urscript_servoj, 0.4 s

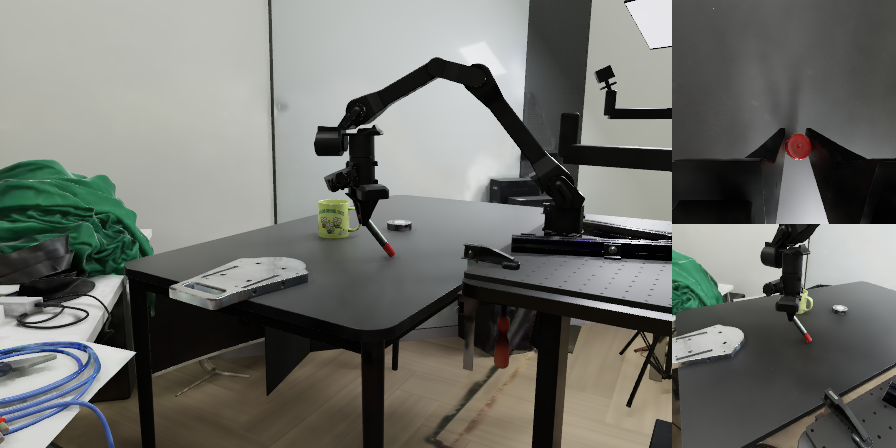R joints 18 129 100 -62 1 -33, 405 124 93, -1 -3 -100, 77 -64 1, 14. Camera -250 1165 335, 56 -80 -20, -82 -57 0
servoj([0.3069, 2.2477, 1.7474, -1.0888, 0.0213, -0.5704])
rq_move(212)

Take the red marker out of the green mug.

servoj([0.3416, 2.3699, 1.8279, -1.0422, 0.0196, -0.5372])
rq_move(227)
